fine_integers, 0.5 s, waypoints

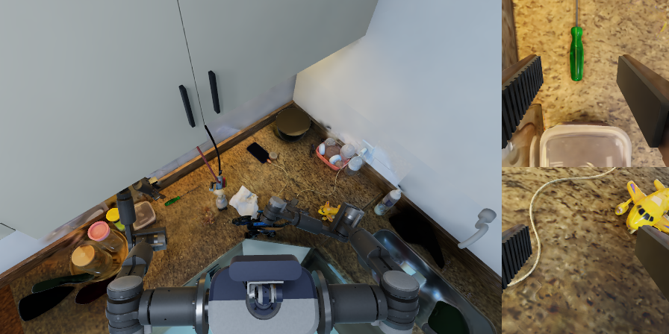R 472 -220 111, 46 -55 -69, -63 -75 18, 72. L 532 463 159, 18 -28 -94, -84 -54 0, 54. Camera -87 35 1383, 53 -1 -85, -2 -100 0
47187,-22023,11056,24369,-7865,9245,7247,53232,46266,15852,25877,-14167,4394,5398

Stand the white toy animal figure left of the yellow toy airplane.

48970,-8938,14205,28855,-1389,8164,7478,53226,46255,15838,25872,-14175,4382,5512
